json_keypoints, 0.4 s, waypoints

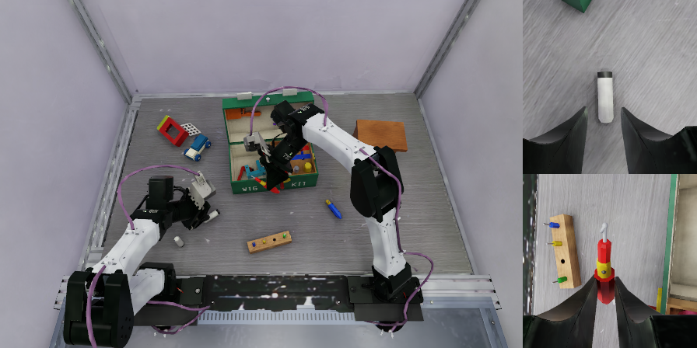R 281 14 133, -38 65 -66, 91 13 -40, 16. L 224 213 56, 45 -58 -67, -80 -60 -1, 31. Camera -159 17 955, 50 2 -87, 0 -100 -2
{"right": {"points": [327.1, -64.5, 211.9, 264.7, 11.2, 140.4, 297.7, 16.0, 125.9]}, "left": {"points": [169.4, 283.5, 137.0, 203.5, 198.0, 55.9, 244.1, 228.6, 56.6]}}

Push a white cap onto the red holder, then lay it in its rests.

{"right": {"points": [327.1, -64.5, 211.9, 272.1, 12.3, 137.1, 290.3, 14.9, 129.1]}, "left": {"points": [169.6, 282.7, 112.4, 203.1, 196.7, 31.6, 243.9, 227.3, 32.0]}}
